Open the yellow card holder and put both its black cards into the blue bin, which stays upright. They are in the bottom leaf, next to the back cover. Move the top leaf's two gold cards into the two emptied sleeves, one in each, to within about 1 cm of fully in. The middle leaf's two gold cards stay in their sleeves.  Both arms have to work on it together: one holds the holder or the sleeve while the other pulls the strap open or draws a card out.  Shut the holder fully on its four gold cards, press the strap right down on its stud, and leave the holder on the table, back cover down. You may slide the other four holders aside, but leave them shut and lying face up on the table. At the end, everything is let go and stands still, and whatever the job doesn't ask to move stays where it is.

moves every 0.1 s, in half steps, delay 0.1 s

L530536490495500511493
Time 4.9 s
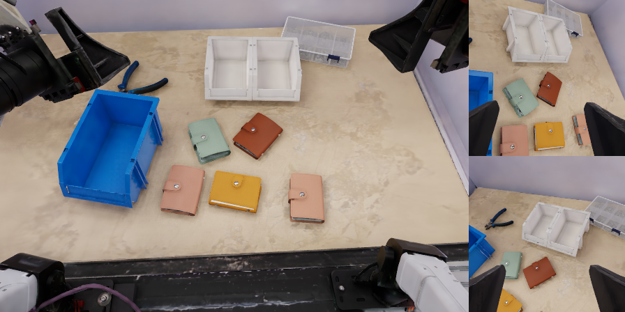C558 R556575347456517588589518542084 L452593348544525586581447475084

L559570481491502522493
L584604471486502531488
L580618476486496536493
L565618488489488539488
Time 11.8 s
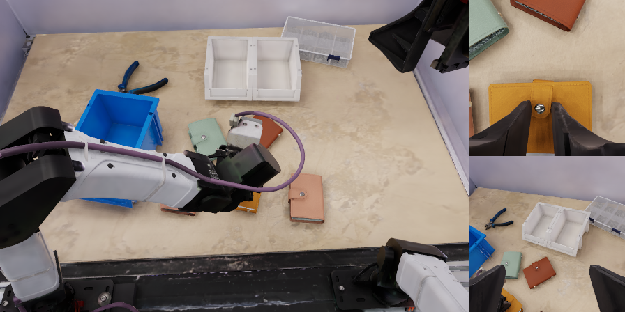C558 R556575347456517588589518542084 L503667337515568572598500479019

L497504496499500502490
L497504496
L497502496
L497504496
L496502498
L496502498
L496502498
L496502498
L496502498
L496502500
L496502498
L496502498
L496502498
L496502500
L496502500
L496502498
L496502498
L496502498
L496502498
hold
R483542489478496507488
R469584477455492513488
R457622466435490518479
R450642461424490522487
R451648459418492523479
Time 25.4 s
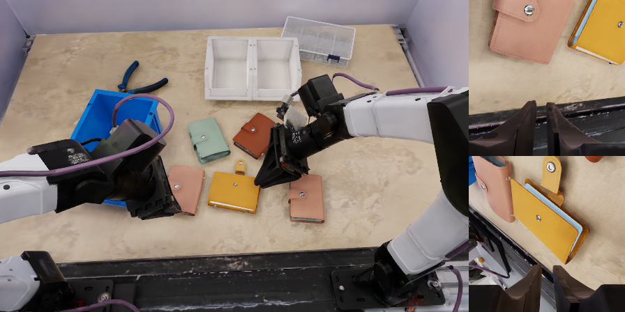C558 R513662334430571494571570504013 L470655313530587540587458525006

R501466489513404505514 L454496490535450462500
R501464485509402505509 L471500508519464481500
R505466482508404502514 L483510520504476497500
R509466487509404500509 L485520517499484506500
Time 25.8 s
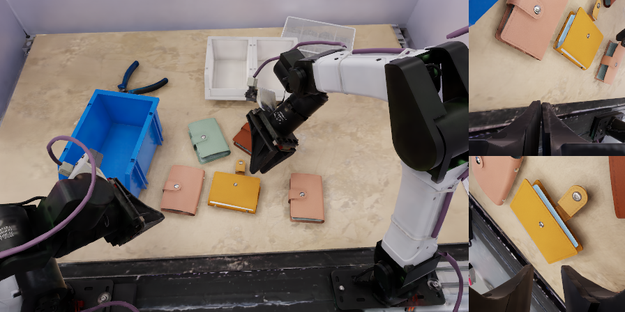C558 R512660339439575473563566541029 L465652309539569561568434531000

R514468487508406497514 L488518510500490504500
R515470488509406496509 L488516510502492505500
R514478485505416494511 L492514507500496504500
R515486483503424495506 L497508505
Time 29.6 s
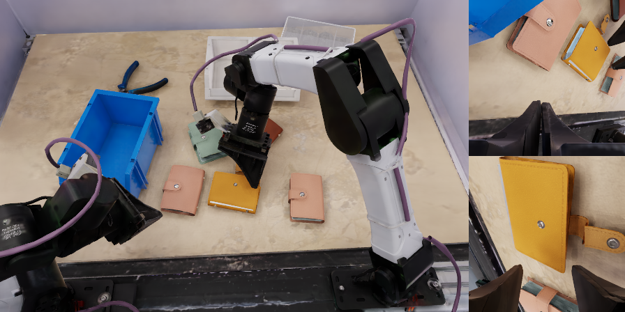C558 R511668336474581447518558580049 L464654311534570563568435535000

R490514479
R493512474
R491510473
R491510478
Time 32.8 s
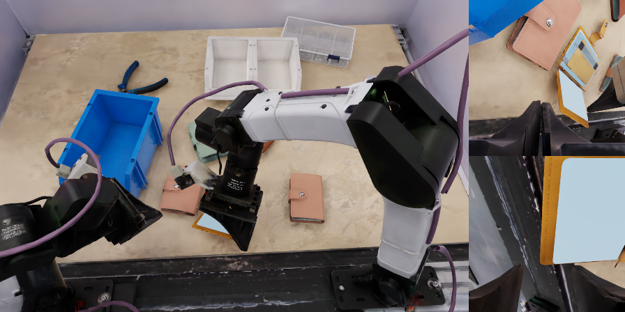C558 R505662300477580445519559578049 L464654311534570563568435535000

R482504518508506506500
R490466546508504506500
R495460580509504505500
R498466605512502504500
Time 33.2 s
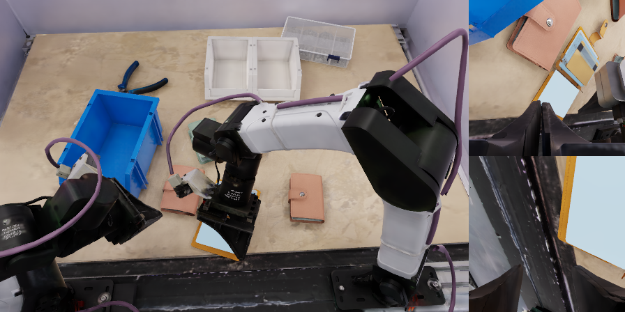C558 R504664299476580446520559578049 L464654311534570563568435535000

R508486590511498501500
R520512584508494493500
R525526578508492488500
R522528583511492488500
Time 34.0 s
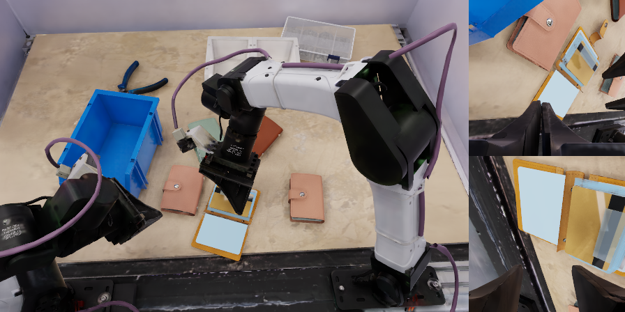C558 R503660319472583451520555581049 L464654311534570563568435535000

R517520554509494491500
R518520548507494490500
R517518545506494492500
R517518542506494492500
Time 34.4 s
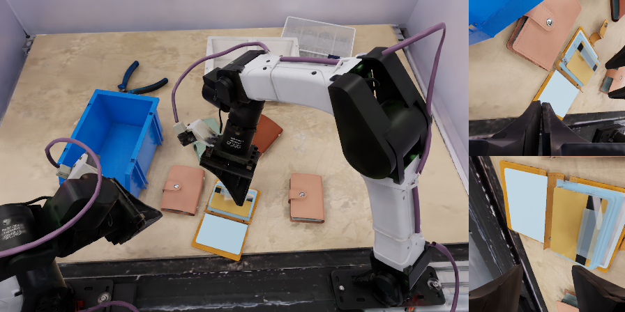C558 R504661323473584452520554582049 L464654311534570563568435535000

R517518540506496492500
R517518540506496492500
R516518535506496492500
R516518531506496492500
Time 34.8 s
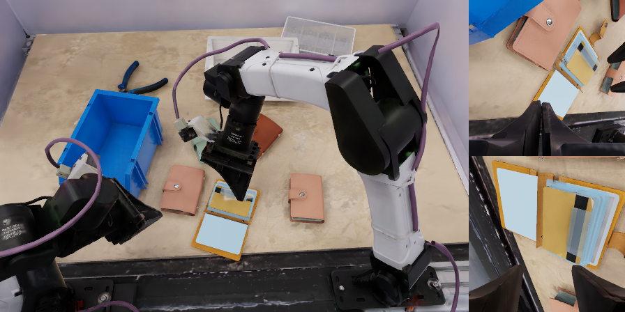C558 R504661326474584453520553582049 L464654311534570563568435535000

R514516525506496492500
R514516525505496494500
R512516524505496494500
R512516524505496494500
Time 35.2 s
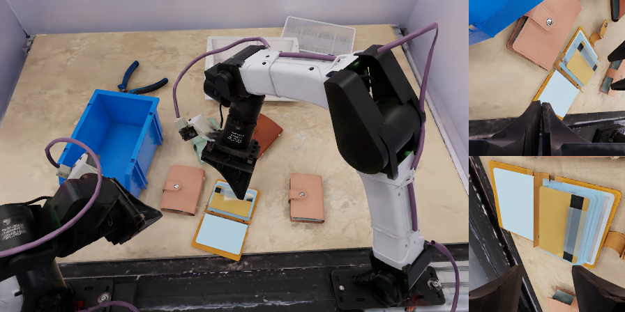C558 R504662327474584453520552583049 L464654311534570563568435535000

R512514520504496493500
R509510514503498495500
R506504505
hold
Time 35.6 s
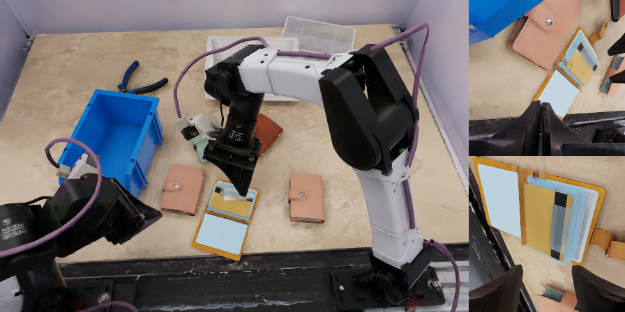C558 R506664330477586454521550584049 L464654311534570563568435535000

hold
hold
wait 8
R496506495499504502500 L530506499
R492514494499510502500 L559512499
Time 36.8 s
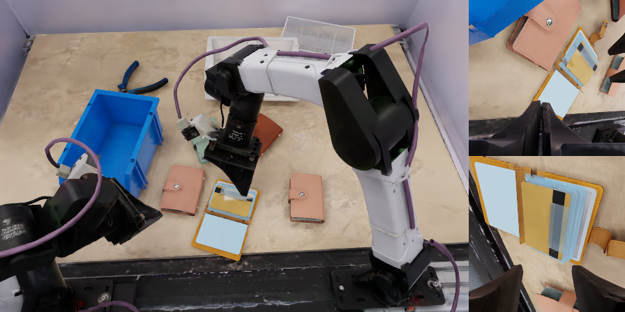C558 R506664330478586454520550584049 L464655311534570563568436535000

R493516492499510502500 L567512501
R492520489499510502500 L584500507505496494500
R489516490499510502500 L596480520511492483500
R488512492501508503500 L595466526513490480500
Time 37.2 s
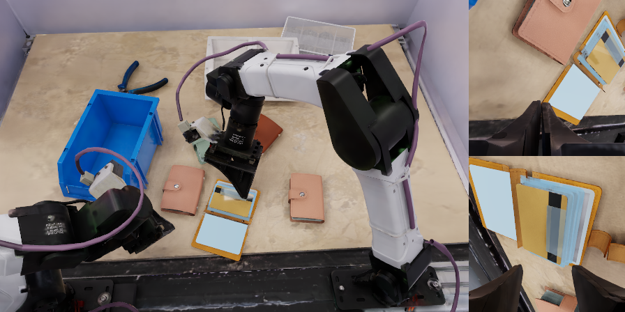C558 R506666330478586455523550584049 L470663308529576558575444536000

R488510492500506504500 L593478525513492480500
R491508491500506504500 L578494524512492481500
R491506491 L565490522512494481500
R491502491 L555496519509496482500
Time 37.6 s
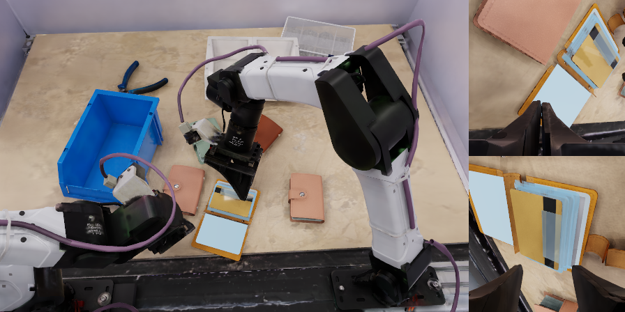C558 R506668330477587456525549583049 L478666309528575559574444537000

R490498493 L546496519509496482500
R492496494 L542504515508498484500
R493496492 L530508511506498488500
R494496495 L523508507507500490500
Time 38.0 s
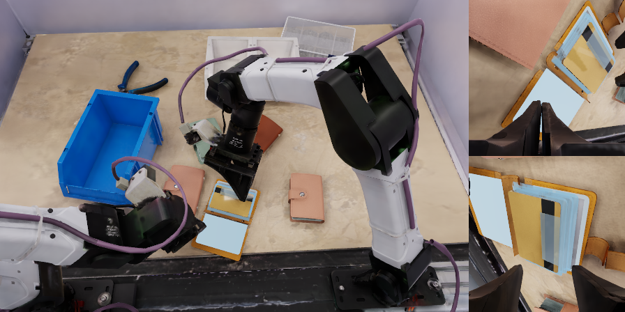C558 R506669329476586456526550583049 L484669311530573561571440537000

R495494497 L518504505506500492500
R494492499 L515504506506500492500
R496492500 L512506504505500494500
R498496499 L510508503505500496500
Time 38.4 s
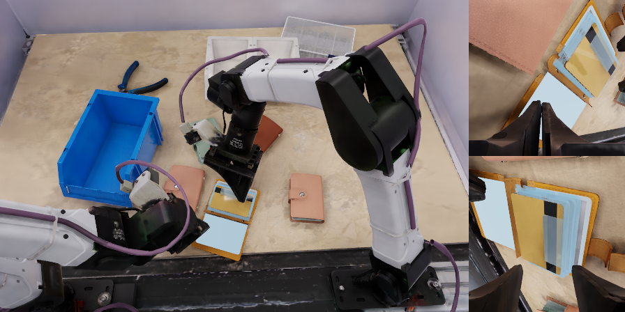C558 R505668329474586456526550582049 L485672312531572562570438536000

L510508503505500496500
L506508501
L501508498
L497508496
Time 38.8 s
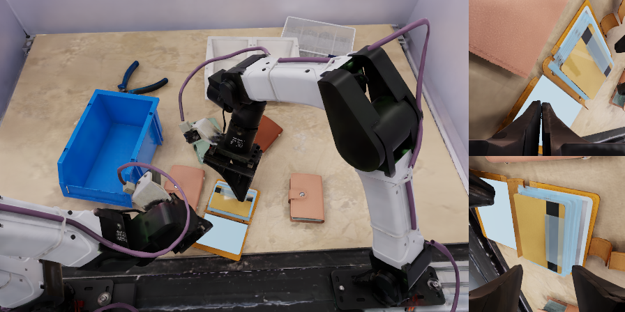C558 R505668329474586456526550583049 L487672312534570563567435536000

L496508495
L496508495
L496508495
L494508495
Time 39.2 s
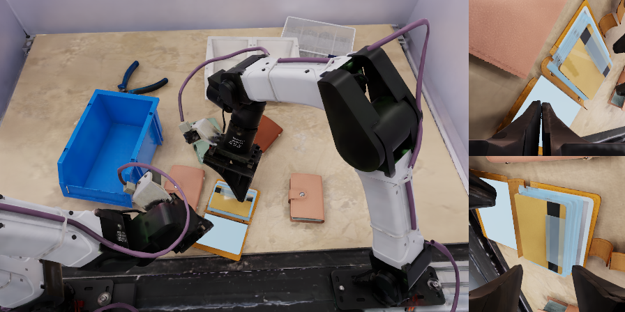C558 R505668329474586456526550583049 L487672313534570563567435536000

L494508495
L494508495
L494508495
L494508495
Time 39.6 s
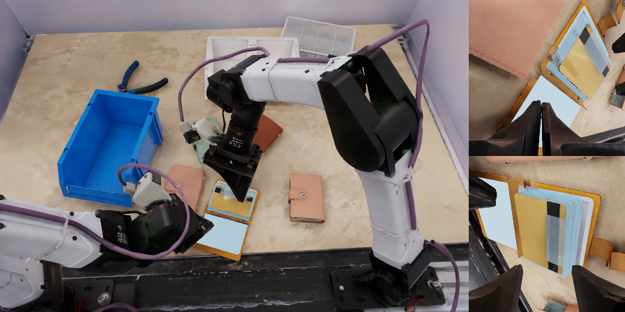C558 R505668329474586456526550583049 L487672313534569564567435535000

L494508495
L494508495
L494508495
L494508495
L496508495
L496506495
L497506496
R499504497 L497504496
R498506495 L497504496
R497506492 L497504496
R497506489 L497504496
R496506487 L497504496
R497506485 L497504496
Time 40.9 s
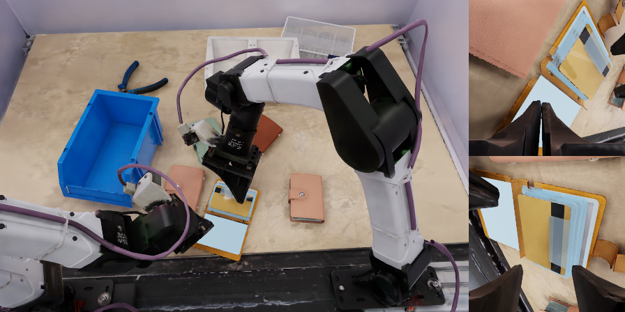C558 R505668328474586456525550583049 L487672313534569564567434535000

R496504487 L497504496
R495502484 L497504496
R493498478 L497504496
R492498476 L497504496
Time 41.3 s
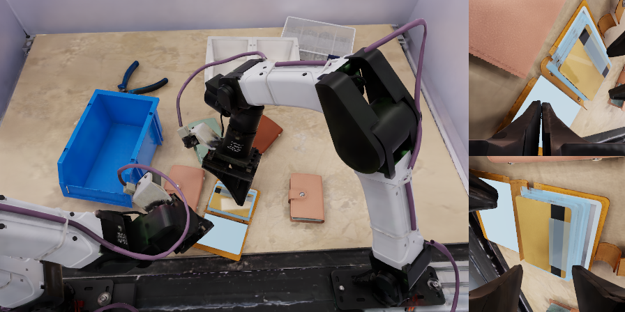C558 R505669327475586456526549583049 L487672313534569564567434535000

R492496476 L497504496
R492496476 L497504496
R492496476 L497504496
R494496477 L497504496
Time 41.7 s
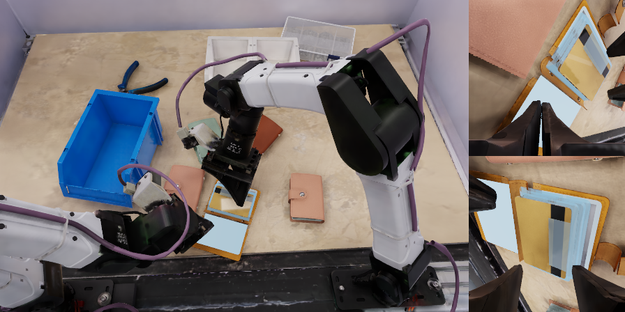C558 R505669327475587458526548584049 L487672313534569564567434535000

R492496476495500502500 L497504496
R493496478493500501500 L497504496
R493496478493500501500 L497504496
R493496478493500501500 L497504496
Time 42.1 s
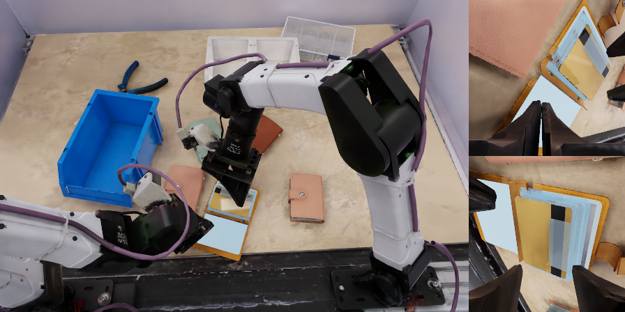C558 R505669327475588459526547585050 L487672313534569564567434535000

R493496478493500501500 L497504496
R493488478492500503500 L497504496
R494480481492500503500 L497504496
R494472481487500503500 L497504496
R493464478482500504500 L497504496
R493456478474500507494 L497504496
R493456478467500508494 L497504496
R494468481469500509495 L497504496
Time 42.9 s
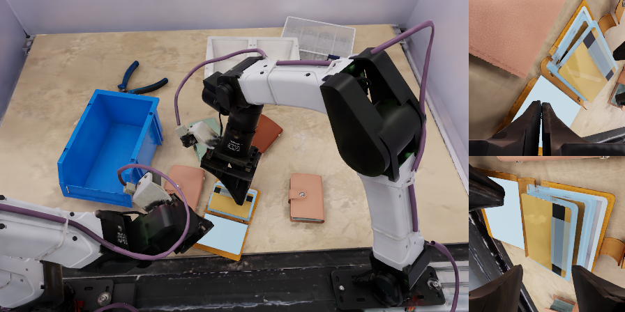C558 R504665326475586456526549583047 L487672313534569564567434535000

R497484485474500507500 L497504496
R499496488482500504500 L497504496
R499498488485500503500 L497504496
R500498491487500503500 L497504496
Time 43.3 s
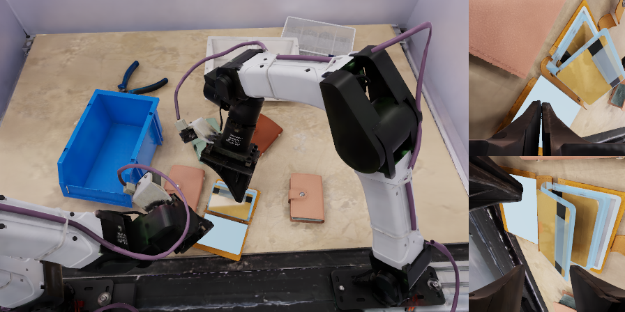C558 R504662325473583451524555580045 L487672313534569564567434535000

R500500491487500503500 L497504496
R500502491488500501500 L497504496
R500502491491500500500 L497504496
R500500491494500499500 L497504496
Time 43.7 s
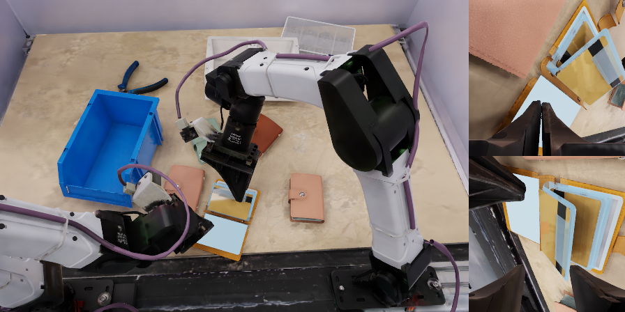C558 R504662325472581448524558578045 L487672313534569564567434535000

R500500491 L497504496
R500500491 L497504496
R500500491 L497504496
R499496488488500501494 L497504496
R498490486483500503494 L497504496
R497486483479500502487 L497504496
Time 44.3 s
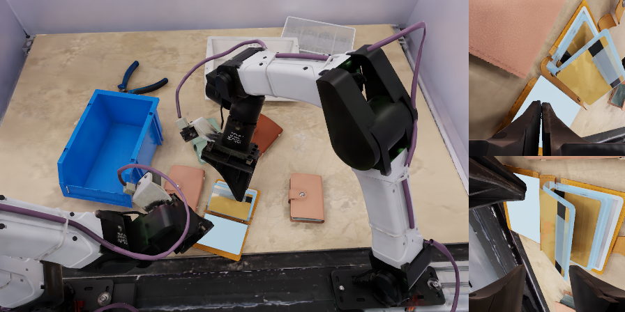C558 R504662325472580447523560577042 L487672313534569564567434535000

R496486478478500504490 L497504496
R498488479483498503493 L497504496
R497496483490498502500 L497504496
R501504494 L497504496
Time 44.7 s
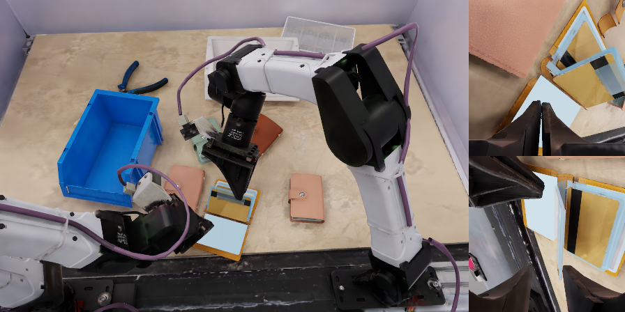C558 R503659323469573439523568570030 L487672313534569564567434535000

R502512501 L497504496
R504514506506494496500 L497504496
R504514509508494497500 L497504496
R505510512510496498500 L497504496
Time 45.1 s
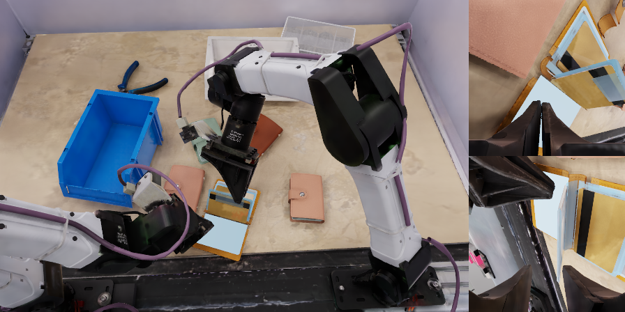C558 R502659321470570435523571566030 L487672313534569564567434535000

R504506513512496499500 L497504496
R504504513509498500500 L497504496
R503502511509498500500 L497504496
R500500509506500501500 L497504496
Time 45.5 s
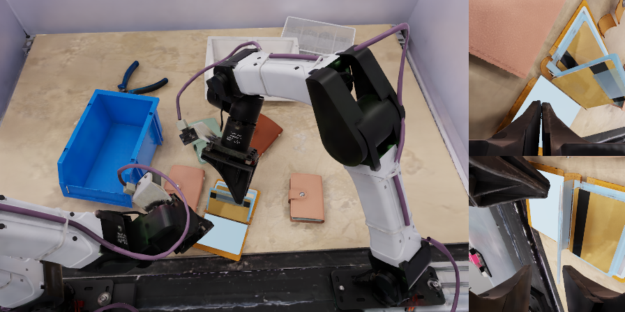C558 R503660321471571436522570568030 L487672313534569564567434535000

R499498506 L497504496
R500496504 L497504496
R499494502 L497504496
R500492500 L497504496
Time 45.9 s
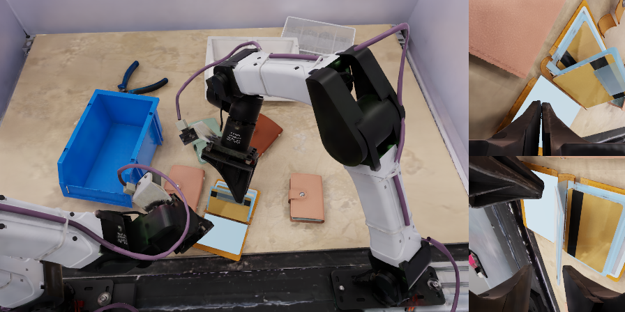C558 R503661322472573438522568570030 L487672313534569564567434535000

R500492500 L497504496
R500492500 L497504496
R500492500 L497504496
R499494497 L497504496
R499494497 L497504496
L497504496
L497504496
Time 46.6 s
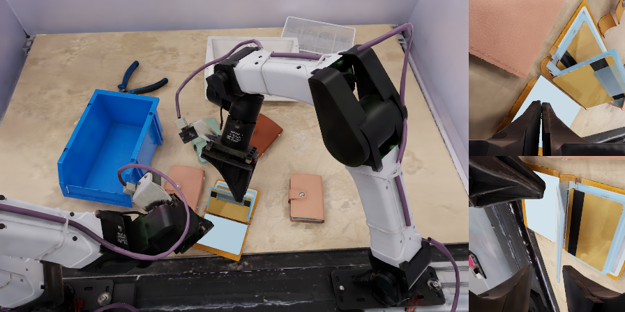C558 R503660323471573438521568570030 L487672313534569564567434535000

L497504496
L497504496
R499508497498500499494 L497504496
R497512496498500499494 L497504496
R498516499508500497481 L497504496
R500520500518502496485 L497504496
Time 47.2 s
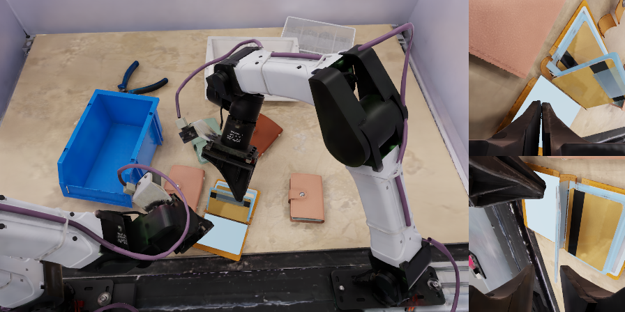C558 R503660323471573438521568570023 L487672313534569564567434535000

R499516502521502495487 L497504496
R495508504522500496500 L497504496
R493506510520500497491 L497504496
R494508508515502497493 L497504496
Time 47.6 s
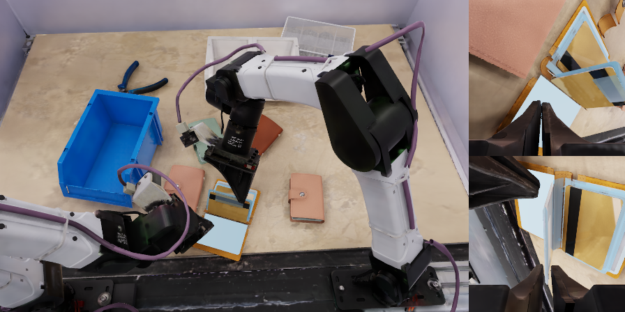C558 R504661322472578444523562575007 L487672313534569564567434535000

R492510507513502497494 L497504496
R494510508510502498494 L497504496
R494510508507502499494 L497504496
R494510508507502499494 L497504496
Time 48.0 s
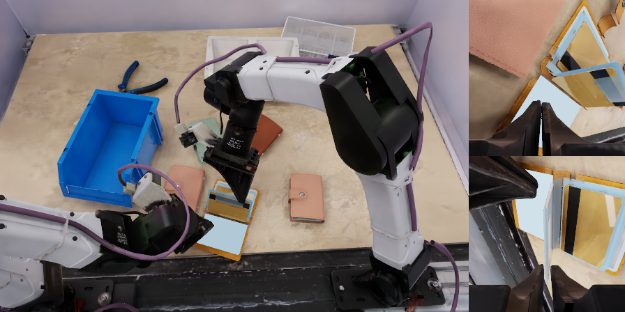C558 R504661322473580446524559577006 L487672313534569564567434535000

R494510508 L497504496
R494508508 L497504496
R493506505 L497504496
R495504504 L497504496
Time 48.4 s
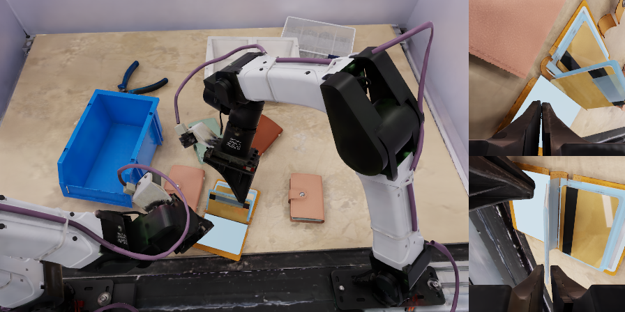C558 R504662322474581448524558578006 L487672313534569564567434535000

R495504504 L497504496
R495504504 L497504496
R496504503 L497504496
R496504503 L497504496
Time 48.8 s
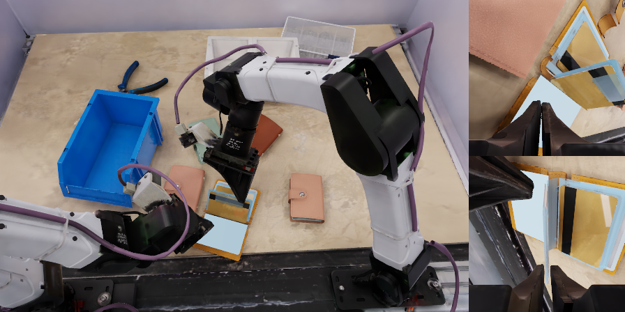C558 R504662322474582448525557578006 L487672313534569564567434535000

R496504503 L497504496
R496504503 L487478491
R496504503 L479452485
R496504503 L462424483
R496504503 L459402488
R496504503 L442386499501496494500
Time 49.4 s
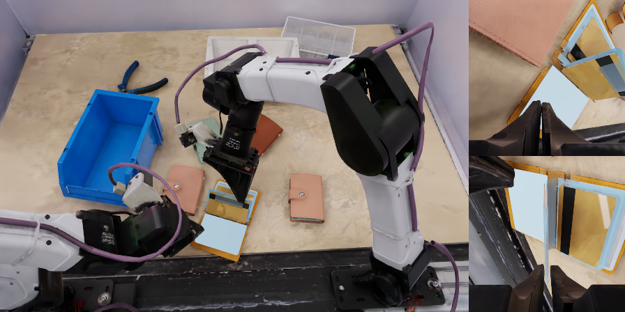C558 R504662322474582448527557577006 L481669309532572562571439535000

R496504503 L427378507502496492500
R496492495522494493495 L417374513505502496500
R497478487545492483495 L412376518508508502500
R497458480564492472495 L428392517519530521514
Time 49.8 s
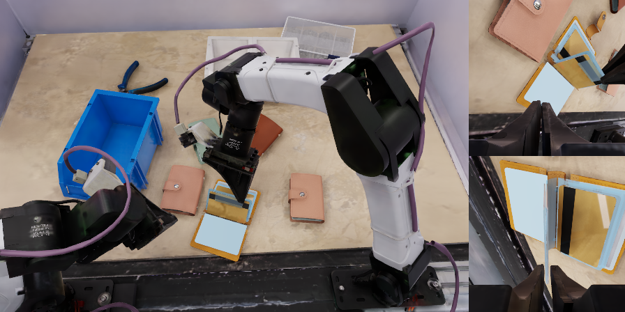C558 R503662322475584451526554580006 L469653309533570564568436536000

R498440477572494465495 L446402517530550533506
R511420479570502460495 L463406519539566542507
R524412483568510454495 L473398527548574543500
R529396497549508469495 L478386534553578541500
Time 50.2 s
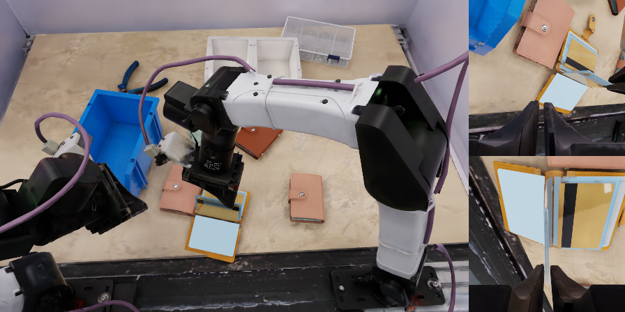C558 R498655317487598483522520595006 L458644312531571563583448518005

R531382505532502485495 L478382538557582538500
R537372512518496500495 L477380540560582537500
R537364512512492506495 L479378541561584538500
R536368514509486514495 L483378538560586540506
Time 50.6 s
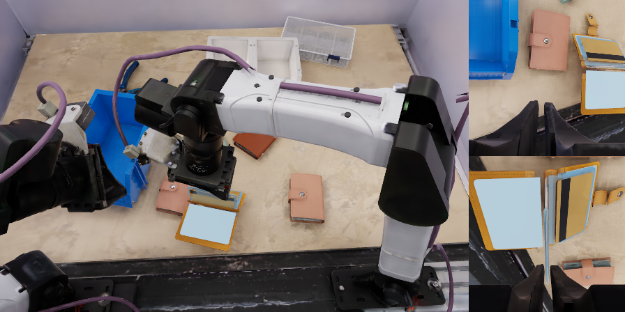C558 R496641317489599500522502598006 L450634316536568564593468481005

R538378517505484516495 L484378539562588541506
R551398546506486532495 L486382540562588541506
R557410569506490546495 L486384540565588540500
R551434567493514548495 L498388544569586540500
